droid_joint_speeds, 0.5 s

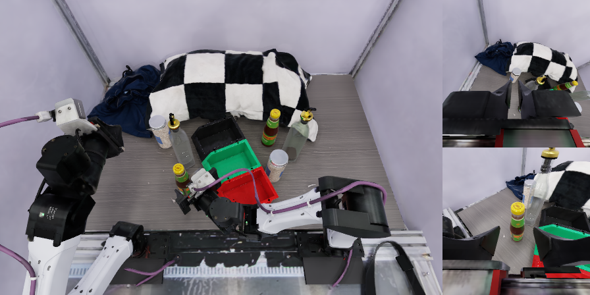R joints 83 99 44 49 41 3, 159 130 162, 73 67 -9, 68 -74 1, 79. L joints -11 34 59 -36 -15 -17, 231 296 350, 98 8 -19, 12 -96 25, 17. Camera -114 15 854, 49 2 -87, -1 -100 -3

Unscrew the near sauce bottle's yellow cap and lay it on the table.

[-0.16, 0.48, 0.10, 0.43, -0.17, -0.03, 0.15, 0.01, 0.00, 0.00, 0.00, 0.00, 0.00, 0.82]
